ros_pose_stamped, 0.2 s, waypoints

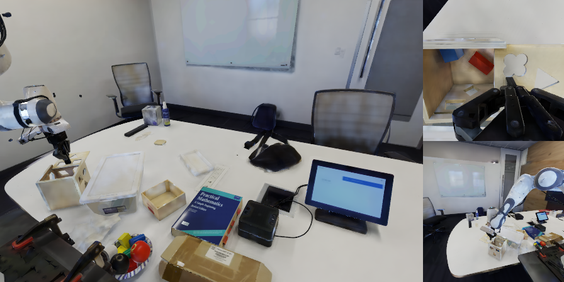R 449 438 142, 3 1 -100, 75 67 3, 0. Camera 47 -533 647, 78 42 -46, 47 -88 -3
pose: {position: {x: 0.4493, y: 0.4381, z: 0.1422}, orientation: {x: 0.409, y: 0.912, z: 0.010, w: 0.010}}
gripper: {position: 0.0000}

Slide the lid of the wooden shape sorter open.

pose: {position: {x: 0.4626, y: 0.4491, z: 0.1280}, orientation: {x: 0.401, y: 0.916, z: -0.001, w: -0.002}}
gripper: {position: 0.0002}
